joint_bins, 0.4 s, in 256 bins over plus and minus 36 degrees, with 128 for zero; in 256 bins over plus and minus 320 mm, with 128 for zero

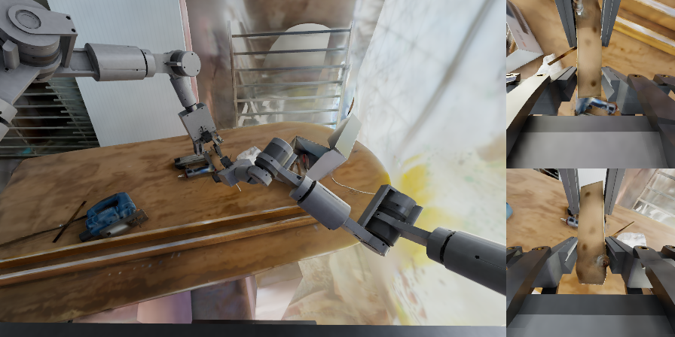R joints 150 -103 -121 -64 4 70 18, 671 115 195, 67 37 -64, 59 -79 16, 36. L joints -24 83 -134 47 24 68 107, 716 154 220, -6 -22 -97, -57 80 -15, 34. Torso joints 38. Base. Camera 105 -1 789, 70 1 -72, 1 -100 0

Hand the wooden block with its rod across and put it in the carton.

128 128 128 128 128 128 128 0 129 128 128 126 128 129 130 211 128 128 128 128
